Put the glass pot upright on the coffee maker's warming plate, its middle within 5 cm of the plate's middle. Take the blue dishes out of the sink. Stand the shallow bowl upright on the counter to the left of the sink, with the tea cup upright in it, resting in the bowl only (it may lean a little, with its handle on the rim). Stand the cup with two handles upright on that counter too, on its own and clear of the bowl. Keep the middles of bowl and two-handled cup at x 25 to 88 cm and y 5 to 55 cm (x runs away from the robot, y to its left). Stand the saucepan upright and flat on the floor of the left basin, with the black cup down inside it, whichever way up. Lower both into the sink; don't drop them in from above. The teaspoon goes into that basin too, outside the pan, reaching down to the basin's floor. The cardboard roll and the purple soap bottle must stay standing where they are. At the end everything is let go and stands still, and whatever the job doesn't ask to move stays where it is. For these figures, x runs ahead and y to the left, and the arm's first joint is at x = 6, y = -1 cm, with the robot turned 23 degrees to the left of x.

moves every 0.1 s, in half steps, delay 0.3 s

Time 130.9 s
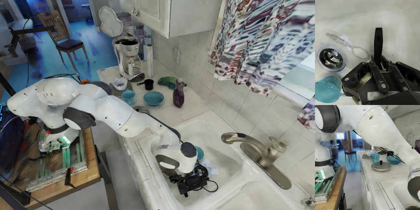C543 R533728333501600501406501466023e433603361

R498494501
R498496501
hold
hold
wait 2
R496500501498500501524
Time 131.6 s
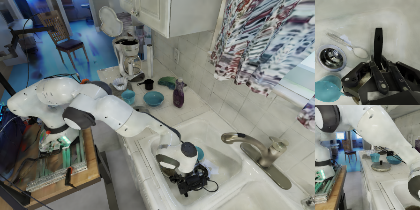C543 R533727333501600501406501466023e433603361

R496500501498500501524
R497500499498500501524
R497502497498502501516
R495504497500502500508
R497506497
R497504497
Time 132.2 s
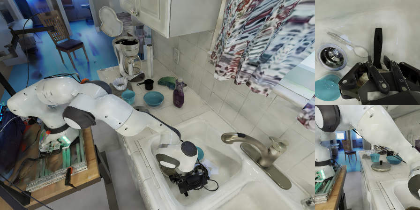C543 R533727333501600501406501466046e433603361

R501502497
hold
hold
hold
hold
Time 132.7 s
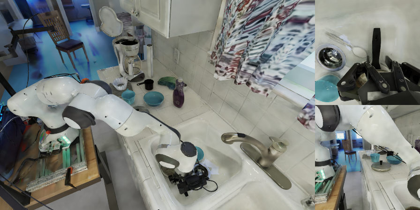C543 R532727333500600501406500466046e433601362

R504468501
R504436501500504500500
R508424506504520501500
R504422513509534501500
R504436520513544502492
R503450524514550504492
R507462527514552504494
R511468528514552504500
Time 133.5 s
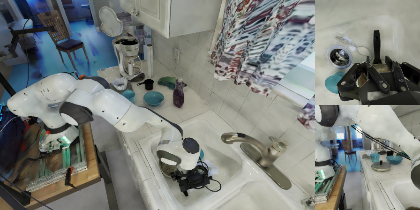C543 R536716333503600503402503479044e432597362

R515470529516552503500
R518470530516552503500
R522472531516552503500
R524474530514552504500
R527478531514552504500
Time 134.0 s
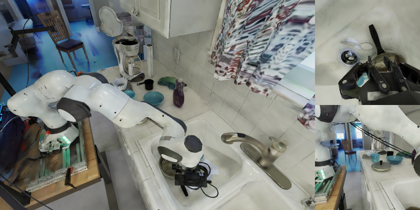C543 R538709338505599511401504512038e431593363

R527480531514552504500
R527484531516552503500
R528486529514552504500
R530488528513552502500
R532492528513552502500
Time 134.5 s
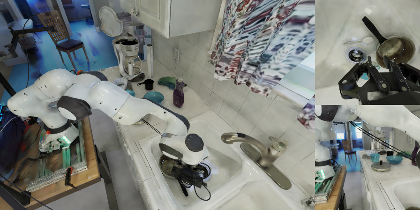C543 R542705343509598518410500544038e431593364

R534494529513552500500
R536498526510552499500
R536502526510554499500
R532508528511554501500
R530514528511554501500
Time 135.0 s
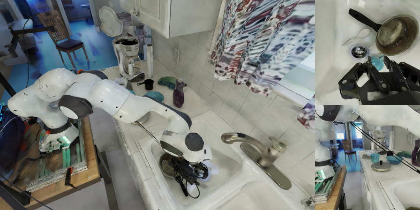C543 R547702349515596524429494571038e432592365

R530518528511552501500
R531524526511552501500
R531528526511552501500
R533536525510554499500
R533540523508550499500
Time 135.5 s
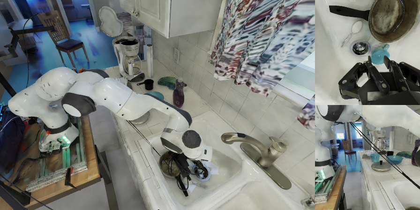C543 R552703355523594526457486589038e433593368

R526536517506538500500
R523536512504530501500
R521532506504526499500
R522532503504524499500
R520530502502520499500
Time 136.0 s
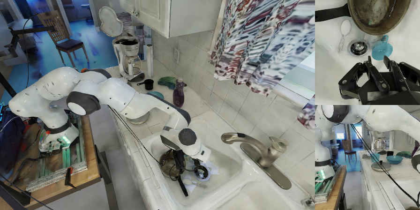C543 R556707360530592524483480596038e434595371

R520530502502516499500
R520530504499512498500
R522530503499510498500
R522528503499508498500
R521522502499506498500
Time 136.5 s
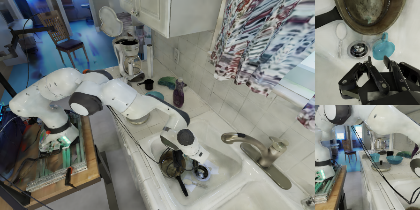C543 R557710361532592523494477597038e435596373

R521518500
R520514498
R518514498
R518514498
R516514499
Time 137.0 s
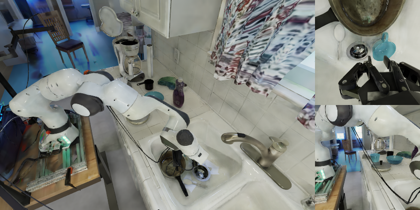C543 R558712361533592523497477597038e436598373

R513510500
R508506499
R504500499
R501498497
R497496497
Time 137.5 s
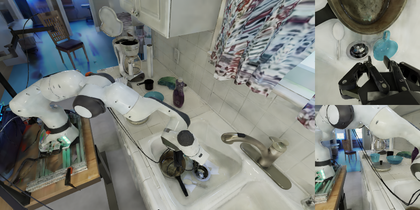C543 R560714362534591522498477597038e436601374

R496498499
R496498499
R494498500
R494498500
R494498500
R494498500
R494498500
R494498500
R494498502
R494498502
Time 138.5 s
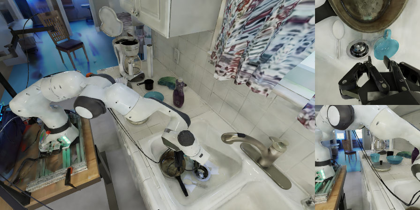C543 R561714361534591522498478597038e437601374

R496498501
R496498501
R496496501
R498496501
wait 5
R506522504
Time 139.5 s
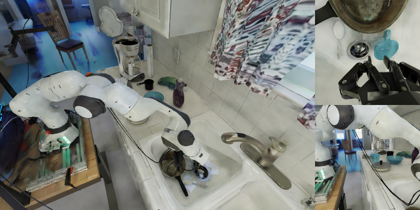C543 R560713361534592522498478597038e437602374

R511538509
R514546510
R521552512
R527548512
R531544511
R532538509
R532534507
R532532507
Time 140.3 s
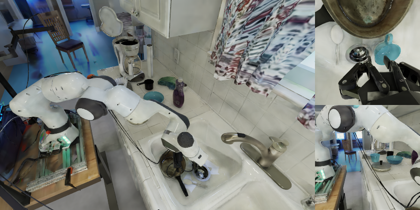C543 R559720362532592522498478597038e437605374

R530530507
R528530508
R525526507
R523520505
R520516504
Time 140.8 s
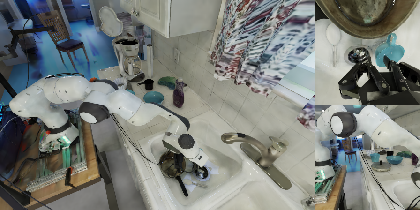C543 R561723363533592522498478597038e438610374

R518514505499500498462
R516512505499500498462
R518508503499500498465
R518500498499500496474
R517492495499500496482
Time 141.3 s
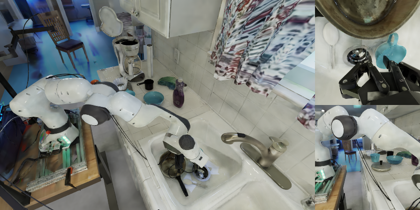C543 R562726364532592522498477597026e438614375

R513488494499500496491
R506488494
R501492497
R497496499
R496500501
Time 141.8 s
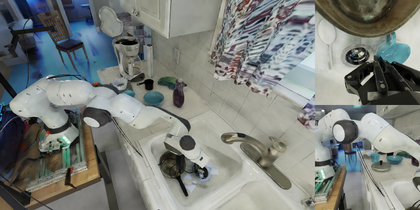C543 R564726364534591522498477597005e438617375

R494500502
R494500502
R494500502
R496500501
R496500501
R496498501
R496498501
R498496501
R498496501
R500494500
R500494500
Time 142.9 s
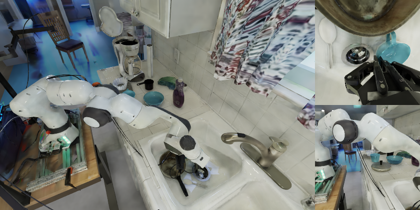C543 R564727364534592522498477597005e438617375

R500496500
hold
hold
hold
hold
hold
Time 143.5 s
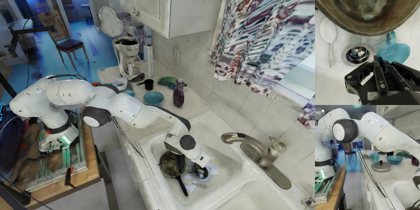C543 R564726364534592522498477597005e438616375

hold
R511476501
R521454502
R511412507500496500496
R498378513
R473358519501494504496
R448350523502492506496
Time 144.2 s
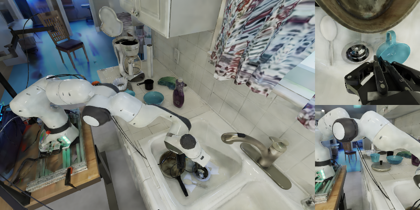C543 R566721364535591522497478598004e438612376

R428354531502490508496
R415358536502488508496
R405366545502486508496
R401370553502486506496
R400376568502484506496
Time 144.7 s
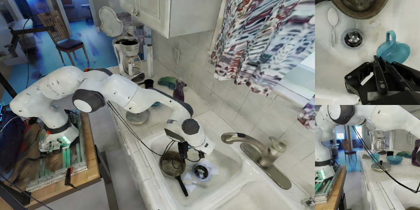C543 R564694367535591523494478597004e434591377

R400380580502484506496
R400388595501484504496
R403396603501484504496
R410414600501486502496
R420430593501488502496
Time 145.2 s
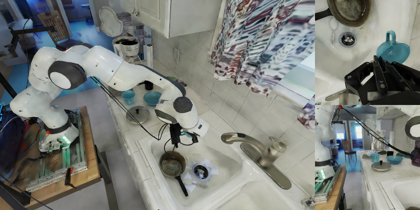C543 R550671377532591525487478597004e422567381

R431442585501490502496
R452462559501492502496
R459466561503494501496
R461466567503494501496
R458460579502494499496
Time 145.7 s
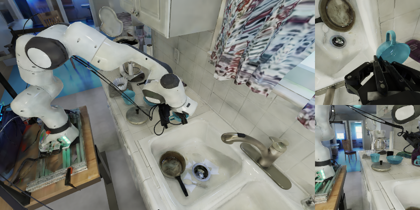C543 R536658392529592527480478595004e409553387

R469464567
R468464569500496500496
R466464572500496500496
R463464581500496500496
R473470567
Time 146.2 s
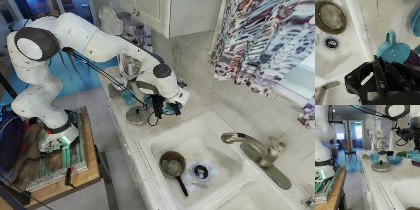C543 R528653403528592529475478594004e401547390

R472470570499498498496
R471472572499496498496
R467470582
R477474566
R476476571499498496496
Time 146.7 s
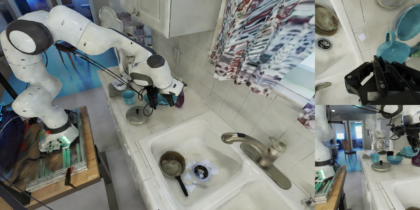C543 R520650415525592530472477593004e395544393

R473478574
R470480583499496496496
R480482567
R478490570
R475498573499498496496
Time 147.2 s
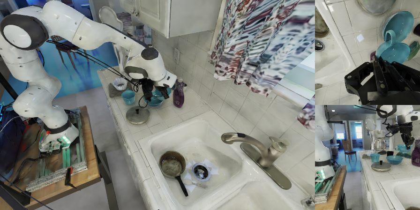C543 R512647427524592531469477592004e389541396

R471504581
R482502569
R487508559501500496496
R494514546
R498518540
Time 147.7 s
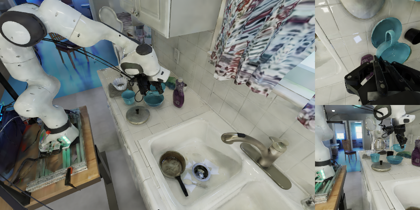C543 R505649439523592532466477591004e385540398

R500518540501500496496
R505514541
R513506536
R518506530
R521506527
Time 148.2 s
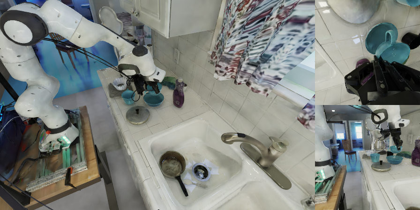C543 R500654444523592531465478591004e384540399

R523510526
R524514528
R524516530
R524514530
R526508529
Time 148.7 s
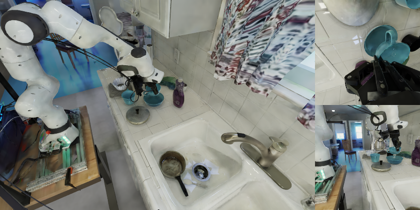C543 R499656444523592531465478591004e385540399

R528502529
R527496527503498495496
R527494527503498495496
R527494527503498495496
R527494527503498495496
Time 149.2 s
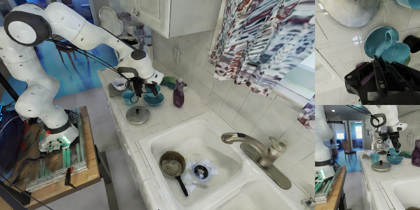C543 R498658445523592531466478591004e386540400

R527496525
R522498516
R517500507
R509500501
R503500497
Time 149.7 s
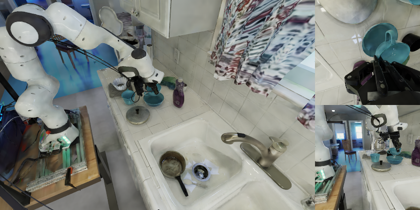C543 R501658448524592532464478591004e387541400

hold
R497498497
R496498499
R496498499
R496498499
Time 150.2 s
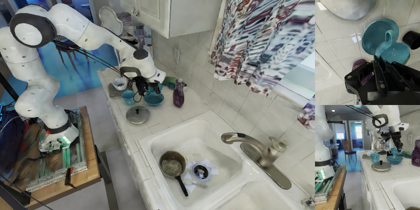C543 R502658448525591532465477591004e389542400

R495498497
R495498497
R495498497
R495498497
R495498497
R495498497
R495498497
R495498497
R495498497
R495500497
R497500499
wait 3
R498520494
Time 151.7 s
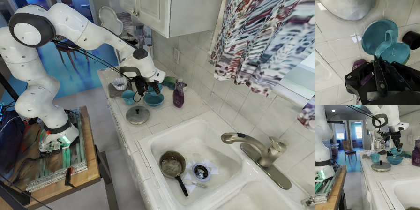C543 R502658448524591532465477591004e389541400

R499538490
R501554491
R506560494
R513560500
R516546503
R517540507
R517534507
R518532509
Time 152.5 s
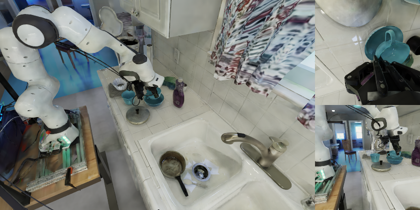C543 R500666446523592531465478591004e391542400

R515532508
R515528508
R515528508
R516528505
R516528505
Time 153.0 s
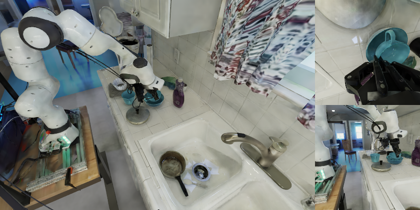C543 R500670446523592531465478591004e394544400

R516524505
R516518505
R514514506
R516512505
R514510506
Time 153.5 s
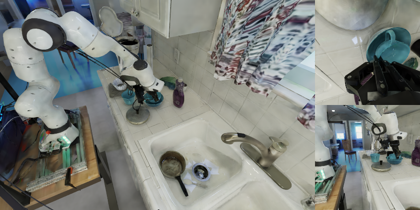C543 R500672446523592531465478591004e396545400

R512508505
R510504505
R508500504
R503498503
hold
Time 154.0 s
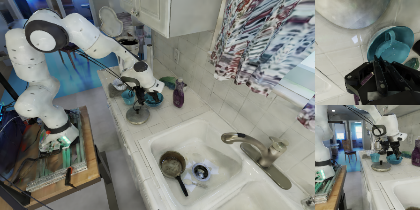C543 R501674447524592532465478591004e398546401

hold
hold
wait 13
R497498499500500500515
R497498499500500500515
R497498499500500500514
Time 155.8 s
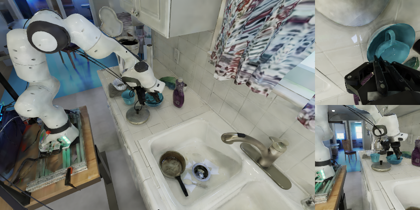C543 R502674447525591532465477591004e399546401

R497498499500500500506
hold
hold
hold
hold
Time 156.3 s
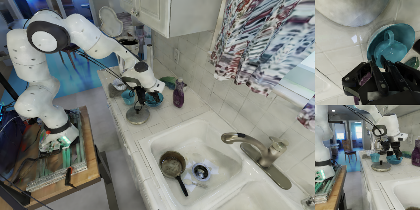C543 R502674447525591532465477591019e398546401

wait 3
R489466491
R477432482498498501500
R447400498495498504517
R419382515490498507517
R408400536486500509514
R408424548485502507506
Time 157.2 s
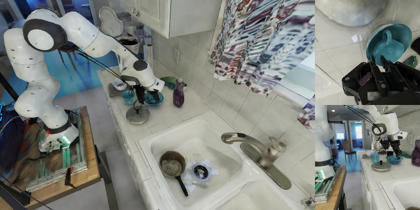C543 R500668447525591533463478590022e393544401

R416450554485504507500
R439474540489504506500
R454486548490504507500
R466492559488504508500
R471492574486504509500
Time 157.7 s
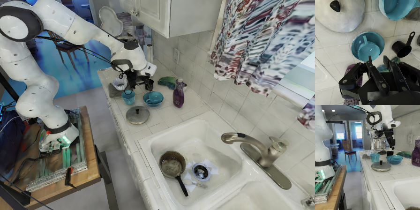C543 R486652457521594527462482591036e377538401

R483492564489504506500
R502500573491502505500
R518512576490502507500
R531524589488504508500
R534526579492504509500
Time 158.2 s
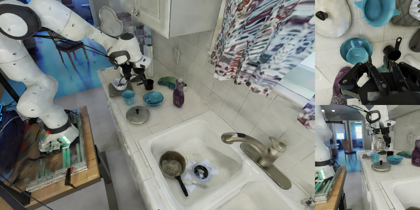C543 R478650468519596521462487592036e375538403

R539532576494504508500
R540534565494504508500
R540534559494504506500
R536532554494504506500
R534528546493504504500
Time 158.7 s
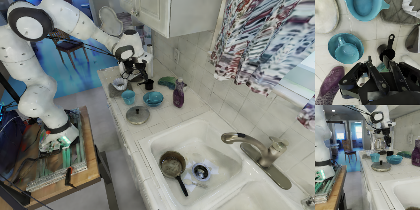C543 R480653480516597517462490592036e382540406

R529522533495504504500
R527522525495504504500
R526524517494506502500
R525526513494506502500
R523528514494506502500
